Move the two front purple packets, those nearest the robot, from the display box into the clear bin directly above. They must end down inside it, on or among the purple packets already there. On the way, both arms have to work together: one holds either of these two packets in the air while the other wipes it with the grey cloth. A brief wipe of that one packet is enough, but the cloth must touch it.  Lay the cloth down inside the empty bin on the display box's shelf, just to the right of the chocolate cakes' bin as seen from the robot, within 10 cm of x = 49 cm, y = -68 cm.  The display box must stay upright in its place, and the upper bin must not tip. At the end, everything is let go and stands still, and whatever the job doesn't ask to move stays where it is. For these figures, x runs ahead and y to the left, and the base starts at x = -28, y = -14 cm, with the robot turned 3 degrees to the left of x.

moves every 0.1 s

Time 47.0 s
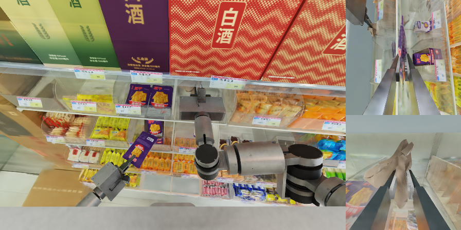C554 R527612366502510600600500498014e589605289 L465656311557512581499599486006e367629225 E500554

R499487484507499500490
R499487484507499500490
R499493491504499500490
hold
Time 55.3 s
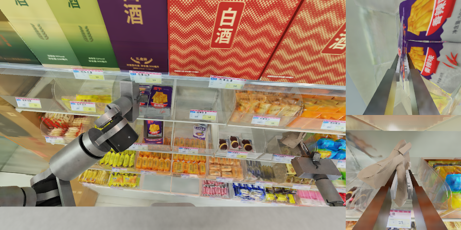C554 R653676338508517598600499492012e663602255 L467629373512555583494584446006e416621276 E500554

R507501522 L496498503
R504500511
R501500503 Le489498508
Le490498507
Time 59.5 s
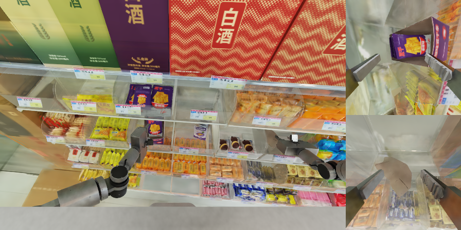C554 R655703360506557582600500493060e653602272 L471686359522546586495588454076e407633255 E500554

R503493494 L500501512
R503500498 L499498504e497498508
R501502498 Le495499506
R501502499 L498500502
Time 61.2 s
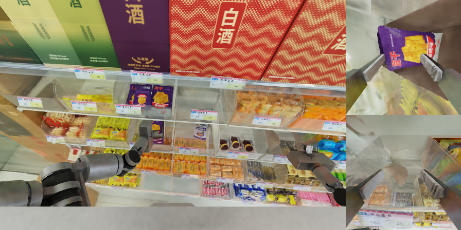C554 R654687340507543590600500492060e666596256 L474696374515554583500584445060e425615280 E500554

R493482457505500500500 L499504512493500500500
R489486459504500500500 L500505506493500500500
R487489461503500500500 L500507501493500500500
R490493472 L500504500496500499500
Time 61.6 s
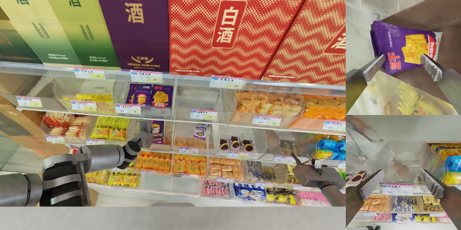C554 R648681325507539592600500492060e669594250 L473697378515562577501578437060e425611286 E500554

R494496482501500500500
R497499491
R499501498
hold
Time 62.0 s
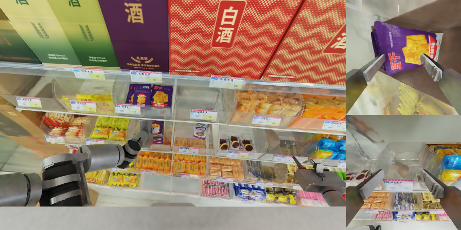C554 R647679322507537592600501492060e669594248 L473697378515562577501578437060e425611286 E500554

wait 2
L501502500
L501501497502500501500
L500498494505500501500
L500499490504499500495
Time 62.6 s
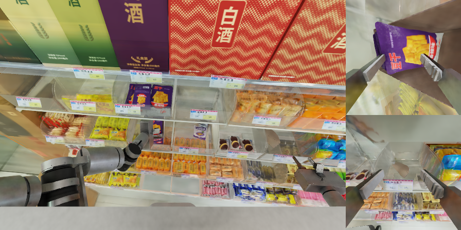C554 R647679322507537592600501492060e669594248 L474697376515559579500580440059e423614284 E500554

L499501487503500500495
L500502491502500499495
L500502490499500500490e496514483
L502499487497500500491e493518478
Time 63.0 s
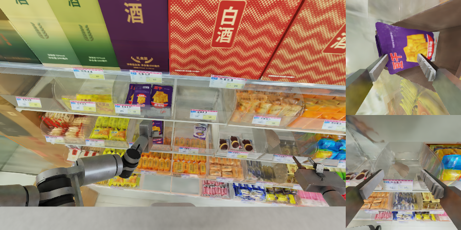C554 R647679322507537592600501492060e669594248 L473696372515558580498581442049e419620278 E500554

L503499487497499498500
L501501488497499499490
L502502487496500499495
L503501488496500499495
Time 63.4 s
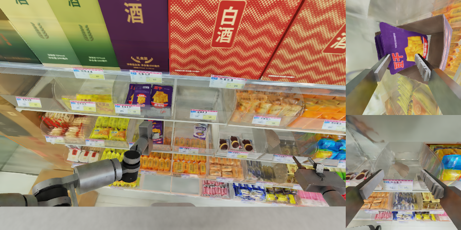C554 R647679322507537592600501492060e669594248 L474694368515561578500579438040e417625272 E500554

L503501489496500499495
L504502489496500499500
L504502491
L503502492498500499495
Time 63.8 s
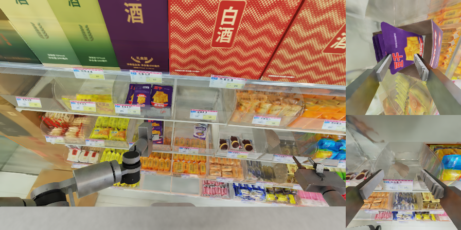C554 R647679322507537592600501492060e669594248 L474694364515564575500576435036e416626270 E500554

L503503492497500499495
L503503492496500499495
L504502493497500500500
L504503493
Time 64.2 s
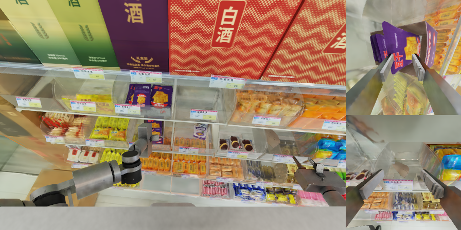C554 R647679322507537592600501492060e669594248 L474694362514567573500574432032e415627268 E500554

L503503493498500499500
L503502494
L504502494498500499500
L504502494497500500500
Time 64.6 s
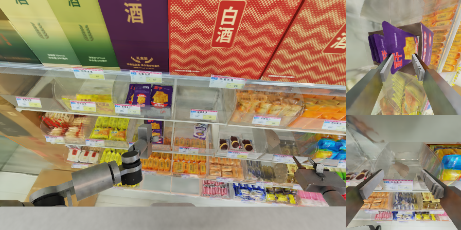C554 R647679322507537592600501492060e669594248 L473694361514569571500572430031e415627268 E500554

L503497498
L504492501
L504495500
L503501498
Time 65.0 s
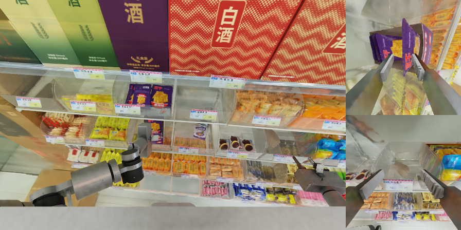C554 R647679322507537592600501492060e669594248 L473693361514570570500571429031e415627268 E500554

L504504497
L504503498
L500500500
hold
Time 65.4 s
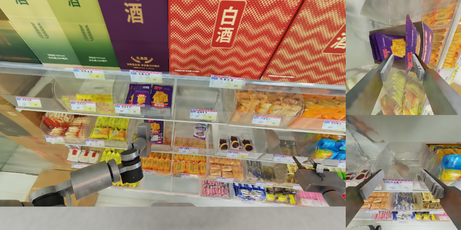C554 R647679322507537592600501492060e669594248 L473693361514570570500571429031e414627268 E500554

L502501499
L504502499
L504502498
L504501498
L504502498
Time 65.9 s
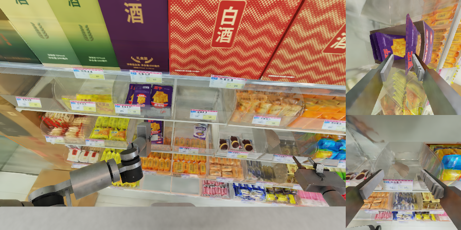C554 R647679322507537592600501492060e669594248 L472693361514570570500571429031e414627268 E500554

L502502498
hold
hold
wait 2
L501505500498503500500
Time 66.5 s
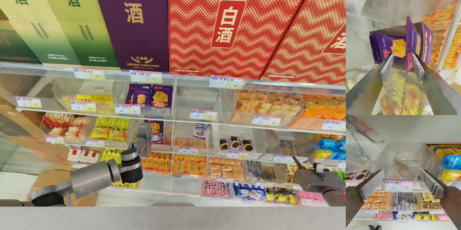C554 R647679322507537592600501492060e669594248 L473693361515571569500570429031e414627269 E500554

L502509500496507500500
L502510501495505500495
L502511500495501500495
L502509499496500500491
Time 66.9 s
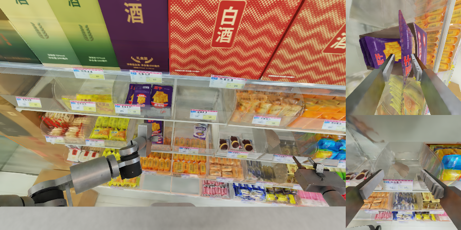C554 R647679322507537592600501492060e669594248 L474697360518575563495565424024e414626272 E500554

L502507498497500500491
L501503496497500500490
L500501495498500500492
L499500494498500500493
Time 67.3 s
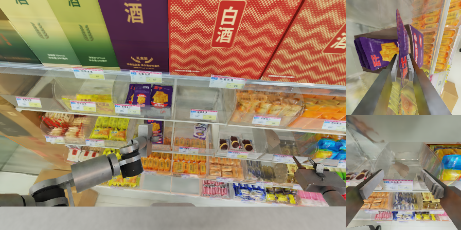C554 R647679322507537592600501492060e669594248 L474698359518578560496562422012e414625272 E500554

L499499493498500500494
L499497493498500500495
L499495493498500500495
L499492493499500500495
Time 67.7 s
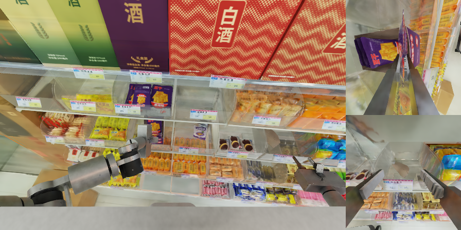C554 R647679322507537592600501492060e669594248 L474696356519579558496560420005e413626270 E500554

L499490492
L499486490502500500500
L499482488503500500505
L499480485504500500500
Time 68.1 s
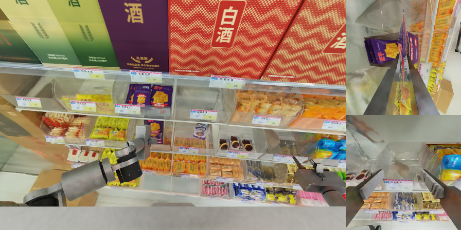C554 R647679322507537592600501492060e669594248 L474689351519577561496562422006e410629266 E500554

L499479484505500500500
L498478479506501500500
L496478476507502500500
L495476472508503498500e490514458
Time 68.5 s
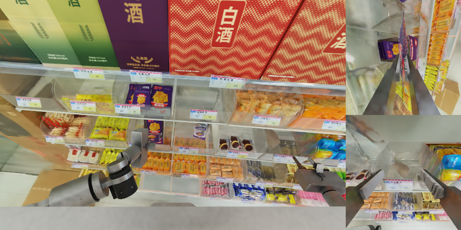C554 R647679322507537592600501492060e669594248 L473678342521570568494570429006e404633256 E500554

L494473469510504497500e489513450
L492473463514506495500
L490472460518508494500
L488469461522509494500
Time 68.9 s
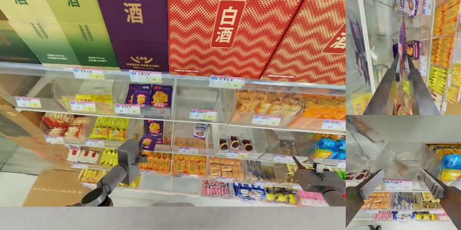C554 R647679322507537592600501492060e669594249 L470664327533550580495586449006e392636234 E500554

L488463463525510493500e459492436
L488455469526508495500e473488440
L487449477526504498500
L491446483522503500500
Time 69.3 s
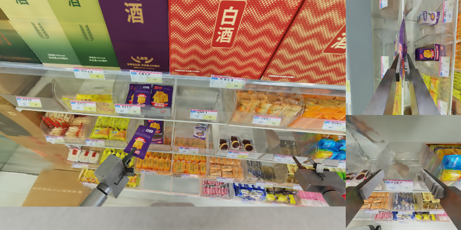C554 R647679322507537592600501492060e669594249 L465643315544514589499599484006e380633215 E500554

L494444488519502501500
L501449507511497500500e521502486
L508454524504492500500e557507480
L514467537500489498500
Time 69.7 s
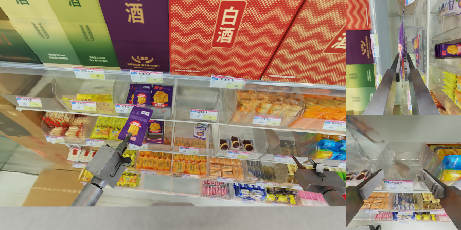C554 R647679322507537592600501492060e669594249 L466622321537502593498600499006e391633212 E500554

L517478547499488498500
L518486550497489499500
L518493551495490500500
L512497550494492500500e537499551
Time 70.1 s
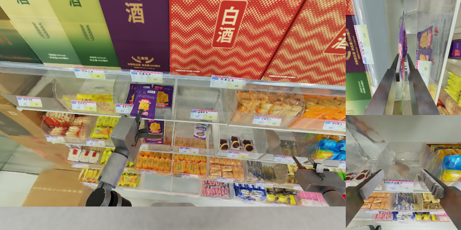C554 R647679322507537592600501492060e669594249 L474617342523507597499600493006e417634225 E500554

L507499549492493500500e522498559
L505501546490495502500
L504505542488497502500
L503509537485497501500e500488567
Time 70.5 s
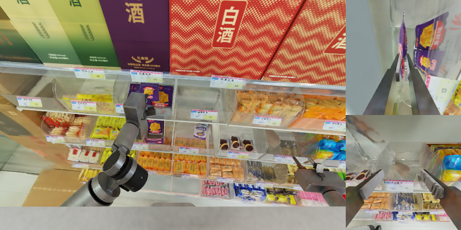C554 R647679322507537592600501492060e669594248 L476620361515525596498597475006e425630249 E500554

L502511532484498502500e496482567
L502512526485499502500
L501514520485499501500
L502514514488500501500e495483535
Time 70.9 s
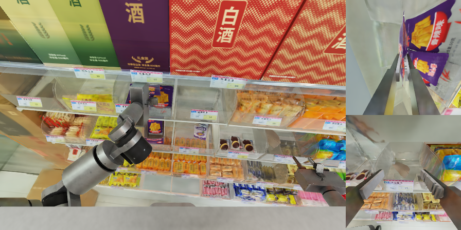C554 R647679322507537592600501492060e669594248 L476626371512547587496588453006e424623270 E500554

L501510511492500501500e492486528
L500506506496500501500
hold
hold
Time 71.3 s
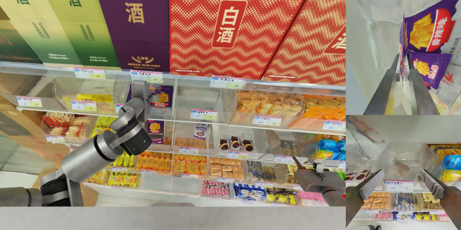C554 R647679322507537592600501492060e669594248 L477628374512552585495586449006e423620277 E500554

hold
hold
L500501500500500500514
L500500500500500500511
hold
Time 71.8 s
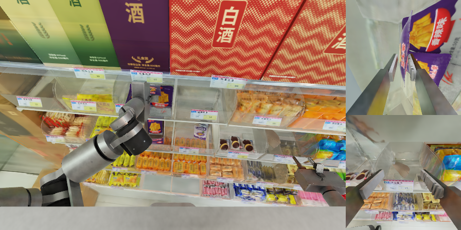C554 R647679322507537592600501492060e669594248 L476628374512552585495586448017e422620277 E500554

Le493499506
L499494494503500499500e490502504
L498487488506500499500
L499485482510500498500
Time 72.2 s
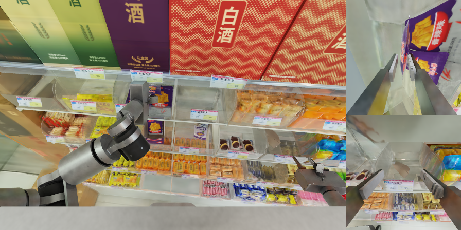C554 R647679322507537592600501492060e669594248 L476624370512546588496589454017e419622275 E500554

L498483479514500498500
L498485469518502498500
L498487460521503498500
L497494453518505498500
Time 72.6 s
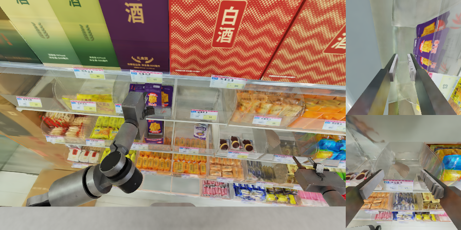C554 R647679322507537592600501492060e669594248 L475617356516519597498598481017e410631261 E500554

L497498449515506498500e481523432
L488506452509507499510e471516438
L480510457503509499510
L482510471501507499506
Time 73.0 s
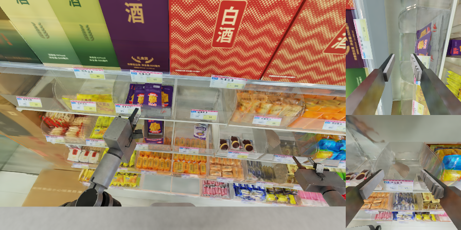C554 R647679322507537592600501492060e669594249 L469618337527507596499600493028e397637239 E500554

L486510484500505500500e476501475
L494505492e492501481
L500504497
hold
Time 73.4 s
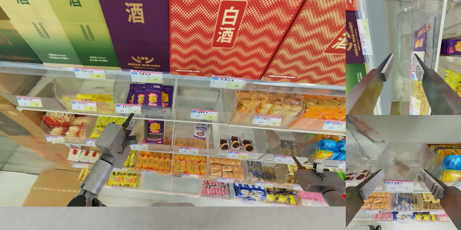C554 R647679322507537592600501492060e669594249 L466620334530507595499600493030e392637233 E500554

hold
L502501499
L501501499
hold
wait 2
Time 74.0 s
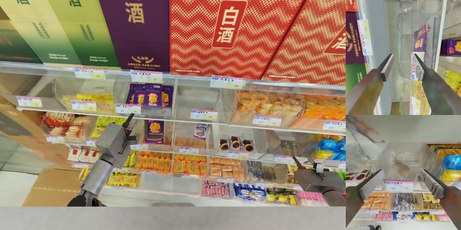C554 R647679322507537592600501492060e669594249 L466620334530507595499600493030e392637233 E500554

hold
hold
hold
hold
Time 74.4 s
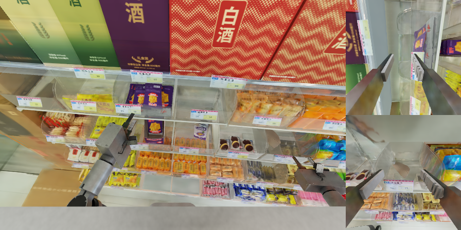C554 R647679322507537592600501492060e669594249 L466620334530507595499600493030e392637233 E500554

hold
hold
hold
hold
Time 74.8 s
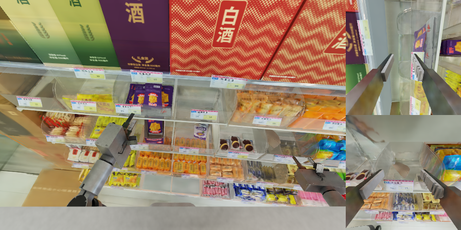C554 R647679322507537592600501492060e669594249 L466620334530507595499600493030e392637233 E500554

hold
hold
hold
hold
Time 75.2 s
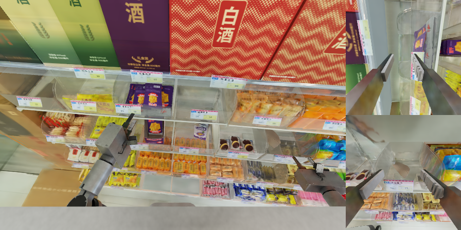C554 R647679322507537592600501492060e669594249 L466620334530507595499600493030e392637233 E500554

done
